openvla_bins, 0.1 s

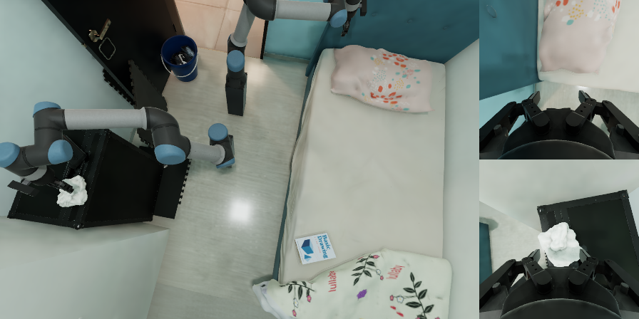R -759 119 932, -9 48 87, -94 -32 8, 85. L 625 -790 1320, 18 22 96, -12 97 -20, 85. Camera 1881, 0 -23 -97

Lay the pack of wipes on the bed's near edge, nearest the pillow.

127 130 130 128 128 129 255 128 128 128 128 128 128 255
